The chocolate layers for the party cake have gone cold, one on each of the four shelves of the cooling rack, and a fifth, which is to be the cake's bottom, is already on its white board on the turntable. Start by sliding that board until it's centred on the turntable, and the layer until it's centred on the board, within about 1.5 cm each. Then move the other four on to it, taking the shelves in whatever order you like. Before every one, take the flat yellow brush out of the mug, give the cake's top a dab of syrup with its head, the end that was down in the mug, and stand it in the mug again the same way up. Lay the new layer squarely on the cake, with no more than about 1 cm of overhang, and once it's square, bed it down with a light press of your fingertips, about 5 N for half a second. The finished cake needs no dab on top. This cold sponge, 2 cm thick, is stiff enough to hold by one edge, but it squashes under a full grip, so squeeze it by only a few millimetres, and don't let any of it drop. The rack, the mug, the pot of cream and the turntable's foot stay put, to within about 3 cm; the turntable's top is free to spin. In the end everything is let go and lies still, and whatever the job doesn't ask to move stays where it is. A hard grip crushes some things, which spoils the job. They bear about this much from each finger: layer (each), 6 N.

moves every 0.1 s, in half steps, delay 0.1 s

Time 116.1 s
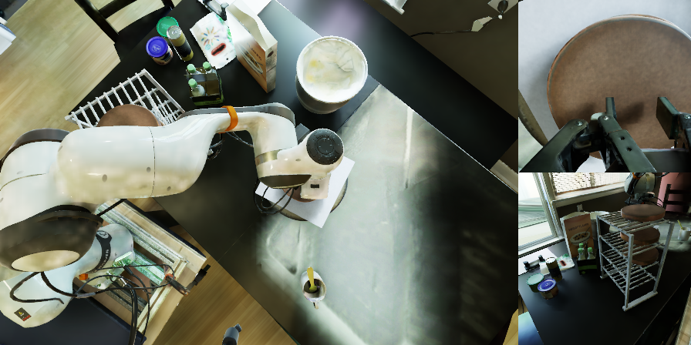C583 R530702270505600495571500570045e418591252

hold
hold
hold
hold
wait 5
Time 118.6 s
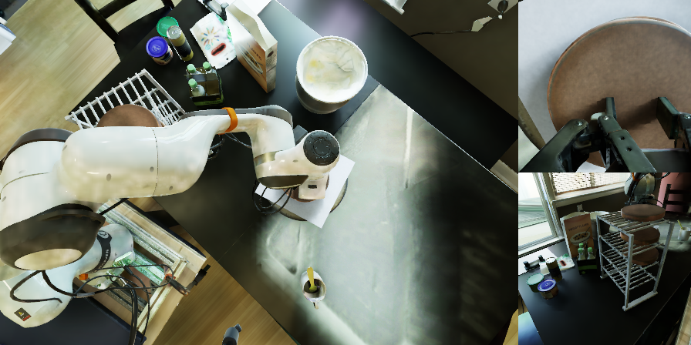C583 R529704270505600495571500571045e418592252

hold
hold
hold
hold
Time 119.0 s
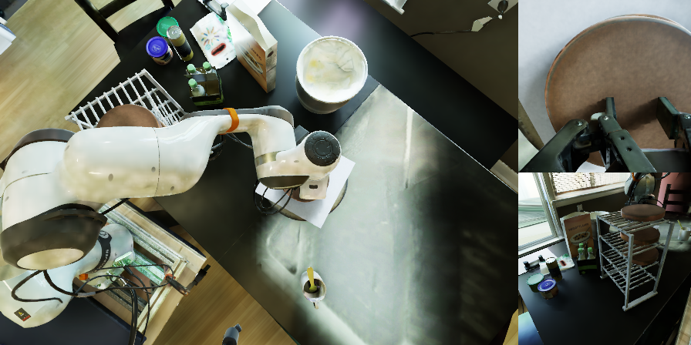C583 R530705270505600495571500571045e418592252

hold
R499490502
R499480502
R497470501
R496460500
R492432498
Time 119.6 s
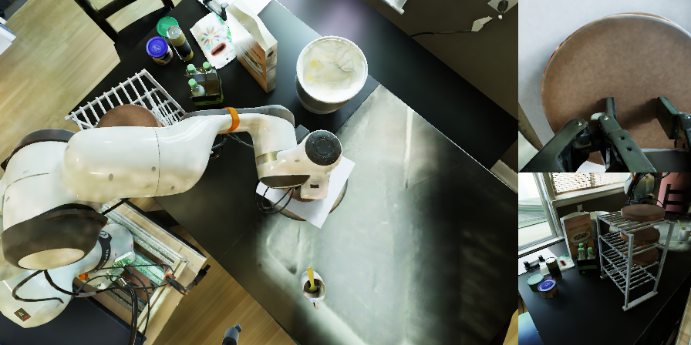C583 R531703271506600496571499571045e418592252

R487404496
R483390480496486509500
R479386465491472513500
R479410452489460519500
